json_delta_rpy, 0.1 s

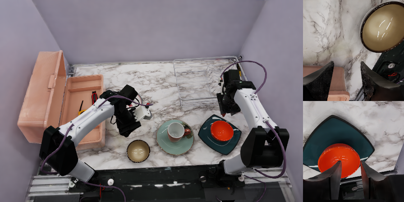R 278 -357 137, 25 -19 -95, 1 -98 20, 34. L 210 134 125, -4 -27 -96, -95 -28 12, 48. Camera -154 17 924, 55 -1 -84, -3 -100 -1

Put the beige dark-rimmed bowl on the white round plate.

{"left": {"position": {"x": -1.7, "y": -2.7, "z": -2.7}, "rotation": {"roll": 0.0, "pitch": 0.4, "yaw": 0.0}, "grip": 0.47}}
